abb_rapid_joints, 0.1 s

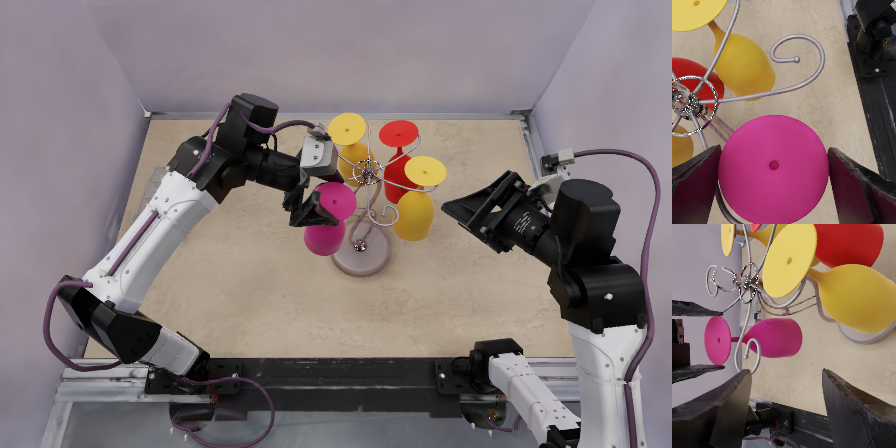R joints 6 46 77 -57 -22 47, 193 -195 375, 79 46 -41, -2 -64 -77, 52. L joints -33 87 98 -52 53 39, 236 5 350, -5 -91 -41, -99 10 -9, 75. Camera -165 5 968, 49 0 -87, 0 -100 0
T_ROB_R: MoveAbsJ [6.2,45.8,76.7,-57.2,-21.7,46.7], vmax, fine, tool0;
T_ROB_R: g_MoveTo 51.9;
T_ROB_L: MoveAbsJ [-33.0,86.8,97.8,-52.4,53.4,39.3], vmax, fine, tool0;
T_ROB_L: g_MoveTo 74.7;

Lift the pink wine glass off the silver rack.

T_ROB_R: MoveAbsJ [17.5,46.1,76.2,-43.6,-2.0,67.4], vmax, fine, tool0;
T_ROB_R: g_MoveTo 40.4;
T_ROB_L: g_MoveTo 60.9;
